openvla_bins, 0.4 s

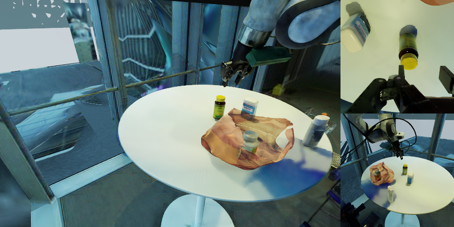R 237 -120 642, -9 64 77, -95 18 -27, 54. Camera 404, -2 -88 -48

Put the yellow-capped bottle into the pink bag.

126 129 145 129 137 133 158
